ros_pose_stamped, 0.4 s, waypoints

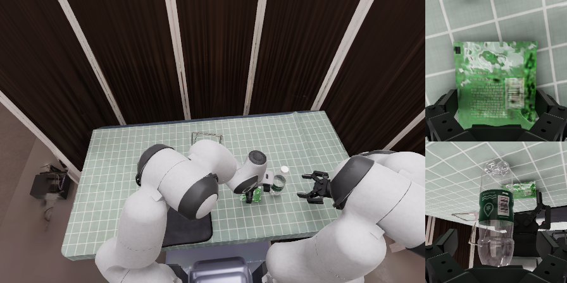R 338 -355 146, 38 78 -50, -90 44 1, 85. L 369 -145 12, 0 0 -100, -99 17 0, 81. Camera -85 20 1101, 57 0 -82, -2 -100 -2
right_pose: {position: {x: 0.3380, y: -0.3549, z: 0.1461}, orientation: {x: -0.457, y: 0.737, z: 0.265, w: 0.422}}
right_gripper: {position: 0.0846}
left_pose: {position: {x: 0.3689, y: -0.1450, z: 0.0117}, orientation: {x: 0.645, y: -0.764, z: 0.000, w: 0.001}}
left_gripper: {position: 0.0806}

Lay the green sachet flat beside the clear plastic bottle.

right_pose: {position: {x: 0.3379, y: -0.3550, z: 0.1461}, orientation: {x: -0.458, y: 0.737, z: 0.266, w: 0.420}}
right_gripper: {position: 0.0845}
left_pose: {position: {x: 0.3670, y: -0.1433, z: 0.0116}, orientation: {x: 0.645, y: -0.764, z: -0.006, w: 0.008}}
left_gripper: {position: 0.0705}
